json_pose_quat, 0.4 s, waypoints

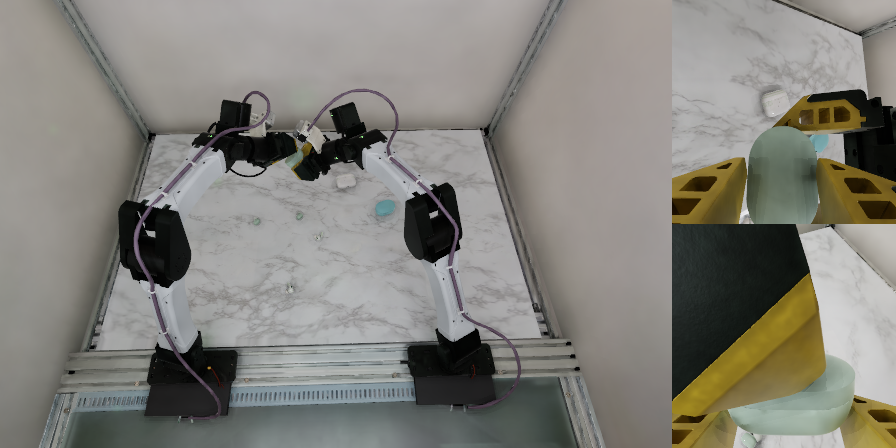R 481 58 171, 18 83 -54, 96 -27 -9, 57. L 492 79 199, 45 -64 -62, -14 -74 66, 39. Camera -147 -17 938, 50 -2 -87, -3 -100 1
{"right": {"position": [0.481, 0.058, 0.171], "rotation": [0.324, -0.711, -0.512, -0.357], "gripper": 0.057}, "left": {"position": [0.492, 0.079, 0.199], "rotation": [0.363, 0.900, 0.021, 0.240], "gripper": 0.039}}

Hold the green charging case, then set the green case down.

{"right": {"position": [0.483, 0.058, 0.175], "rotation": [0.346, -0.689, -0.488, -0.409], "gripper": 0.016}, "left": {"position": [0.494, 0.083, 0.203], "rotation": [0.421, 0.879, 0.039, 0.221], "gripper": 0.034}}
